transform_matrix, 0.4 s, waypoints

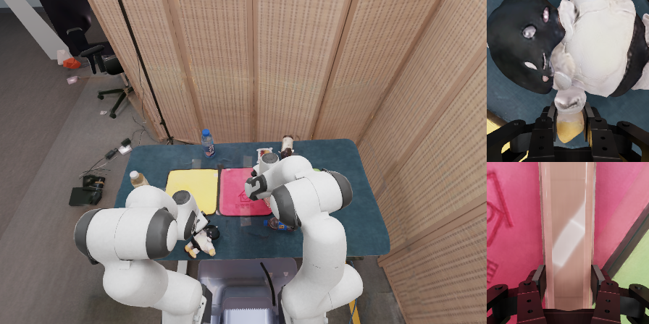R 497 -113 35, -1 -1 -100, 55 -84 0, 41. L 306 232 52, 0 0 -100, -73 68 0, 22. Camera -116 -26 1214, 57 3 -82, 1 -100 -2
right matrix: 0.836 0.548 -0.007 0.497 0.548 -0.836 -0.007 -0.113 -0.010 0.002 -1.000 0.035; gripper: 0.041
left matrix: -0.683 -0.731 0.004 0.306 -0.731 0.683 0.001 0.232 -0.004 -0.003 -1.000 0.052; gripper: 0.022

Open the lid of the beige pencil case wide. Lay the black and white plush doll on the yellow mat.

right matrix: 0.837 0.547 -0.007 0.497 0.547 -0.837 -0.006 -0.113 -0.008 0.001 -1.000 0.035; gripper: 0.001
left matrix: -0.683 -0.731 0.005 0.307 -0.731 0.683 0.002 0.232 -0.005 -0.002 -1.000 0.052; gripper: 0.000
